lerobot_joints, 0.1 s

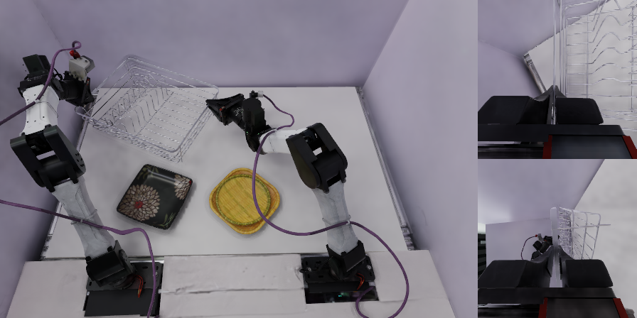R joints 30 132 83 45 -7 89, 529 63 157, 79 61 -8, -6 -5 -100, 11. L joints 24 139 131 -41 32 43, 579 491 138, 73 -25 -64, -45 -88 -16, 3. Camera -123 2 852, 52 -3 -85, -3 -100 2
{"right_j1.pos": 30.0, "right_j2.pos": 132.5, "right_j3.pos": 83.1, "right_j4.pos": 44.9, "right_j5.pos": -7.4, "right_j6.pos": 89.3, "right_grip.pos": 12, "left_j1.pos": 24.2, "left_j2.pos": 138.9, "left_j3.pos": 131.4, "left_j4.pos": -41.4, "left_j5.pos": 31.6, "left_j6.pos": 42.8, "left_grip.pos": 4}

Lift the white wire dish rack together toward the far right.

{"right_j1.pos": 25.0, "right_j2.pos": 129.1, "right_j3.pos": 78.3, "right_j4.pos": 45.4, "right_j5.pos": -13.3, "right_j6.pos": 88.1, "right_grip.pos": 0, "left_j1.pos": 19.9, "left_j2.pos": 130.5, "left_j3.pos": 118.7, "left_j4.pos": -35.3, "left_j5.pos": 27.2, "left_j6.pos": 38.1, "left_grip.pos": 0}
